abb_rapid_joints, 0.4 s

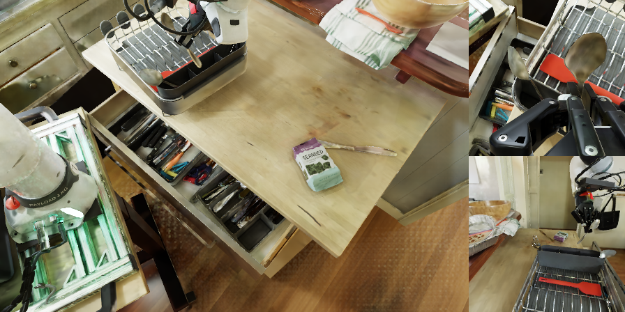R joints 22 -4 -21 -130 30 103 35, 411 131 272, -34 52 -78, 76 64 10, 8. Camera 242 -433 778, 22 40 -89, 88 -48 1
MoveAbsJ [21.7,-3.9,-21.2,-129.8,30.4,102.5,35.4], vmax, fine, tool0;
g_MoveTo 8.1;

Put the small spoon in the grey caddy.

MoveAbsJ [20.6,-4.0,-22.9,-133.8,37.5,99.0,34.8], vmax, fine, tool0;
g_MoveTo 0.2;
